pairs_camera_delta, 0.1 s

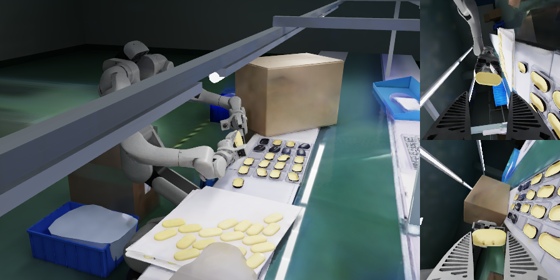R 122 4 1851, 34 -32 88, 32 92 22, 69. L 147 -31 1953, 1 32 -95, 15 93 32, 87. Camera 803, 0 -94 -34

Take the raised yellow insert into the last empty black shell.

R: position x=+7 y=-14 z=+6 rotation rx=+0.8 ry=-2.2 rz=+0.1 grip=-10 | L: position x=-6 y=-2 z=-11 rotation rx=-1.0 ry=+2.9 rz=-2.0 grip=+1
